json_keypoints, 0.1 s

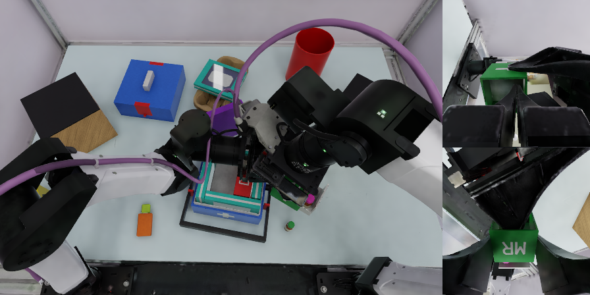R 179 -123 223, 16 24 -96, 84 -54 0, 60. L 192 -111 219, -12 -99 1, -2 2 100, 0. Camera 0 -2 707, 45 2 -89, 2 -100 -1
{"right": {"points": [159.5, -152.2, 337.5, 145.0, -101.2, 222.6, 212.3, -144.4, 222.8]}, "left": {"points": [206.7, 8.3, 217.3, 191.7, -110.6, 229.1, 192.0, -111.0, 209.1]}}

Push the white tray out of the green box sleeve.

{"right": {"points": [161.2, -150.3, 336.6, 165.9, -108.9, 222.4, 198.4, -129.9, 222.7]}, "left": {"points": [201.4, 0.5, 209.5, 184.9, -118.3, 220.4, 185.0, -118.5, 200.4]}}
